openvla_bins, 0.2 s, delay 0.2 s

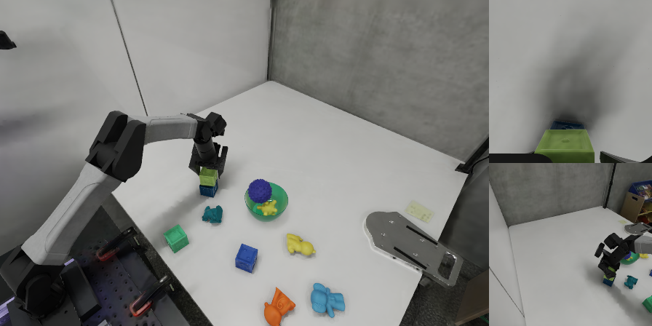R -132 45 905, 3 46 89, 99 11 -9, 74. Camera 741, 1 -73 -69

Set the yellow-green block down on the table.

128 128 128 129 128 126 239
